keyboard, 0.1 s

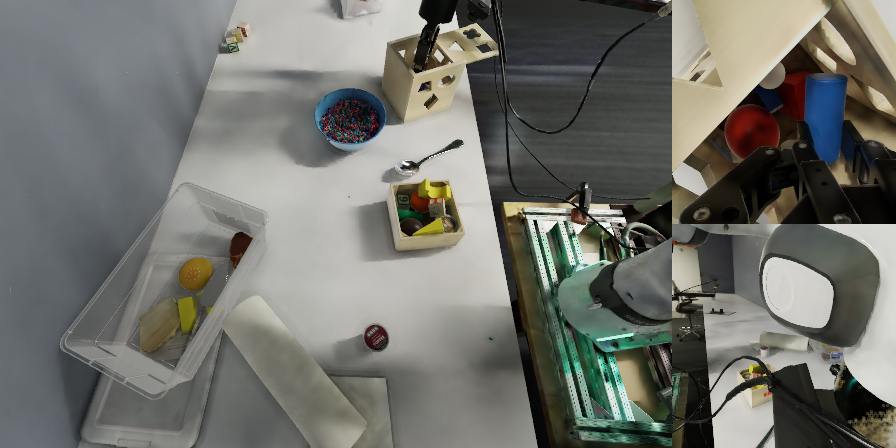R 192 521 685, -14 97 -21, -36 -25 -90, 27. Camera 627, -2 89 45, 100 2 0

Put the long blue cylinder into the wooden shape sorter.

> f3 x27
